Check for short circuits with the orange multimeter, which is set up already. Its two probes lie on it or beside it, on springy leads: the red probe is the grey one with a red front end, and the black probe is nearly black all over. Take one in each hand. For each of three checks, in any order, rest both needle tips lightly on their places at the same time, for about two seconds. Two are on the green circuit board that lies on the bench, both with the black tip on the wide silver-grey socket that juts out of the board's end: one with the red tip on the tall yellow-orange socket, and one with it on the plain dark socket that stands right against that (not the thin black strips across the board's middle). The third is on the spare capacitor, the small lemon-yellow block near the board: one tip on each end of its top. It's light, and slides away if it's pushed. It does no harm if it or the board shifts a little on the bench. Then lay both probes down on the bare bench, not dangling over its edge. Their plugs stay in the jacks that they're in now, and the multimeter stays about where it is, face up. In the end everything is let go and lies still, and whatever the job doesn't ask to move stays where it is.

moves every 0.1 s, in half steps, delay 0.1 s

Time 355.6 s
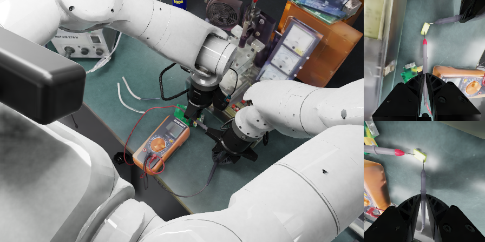C561 R522708330466593485587525457010e558586295 L508706364488599489451484414010e455591360

L500500500501500502492
hold
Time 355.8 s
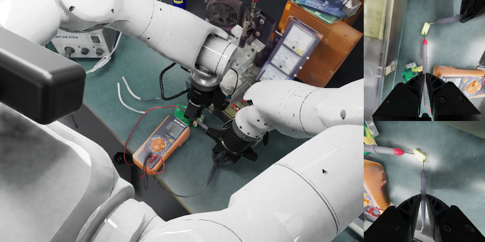C561 R522708330466593484587525457010e558586295 L508706364488599489451485414010e455591360

hold
R500502500498500501492 L498502501
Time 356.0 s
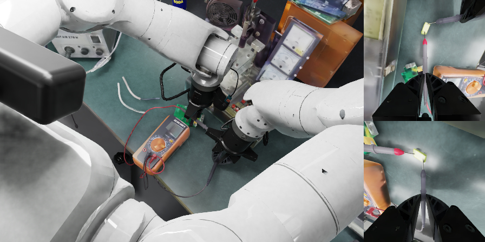C561 R522708330466593484587525457010e558586295 L508706364487599490451485414010e456591359

hold
L498502501501500502492
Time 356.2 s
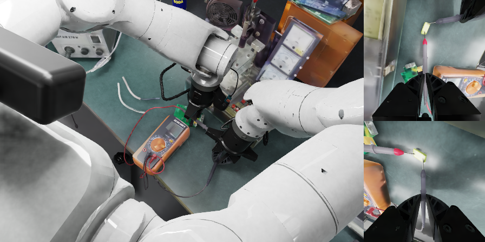C561 R522708330465592484587525457010e557586295 L508706364487599490451485414010e456591359

hold
hold
